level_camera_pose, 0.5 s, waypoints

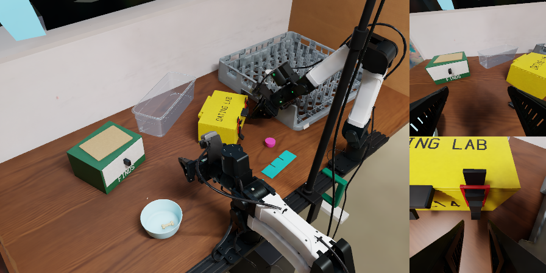R 192 821 1077, -66 72 21, 30 -1 96, 36. L -29 722 750, -62 16 77, 78 6 62, 96. Camera 881, 0 66 75, 100 0 0
R548705519434572521530499596036 L493680437438516577578506562096

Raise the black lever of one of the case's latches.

R542709521434572521530499595036
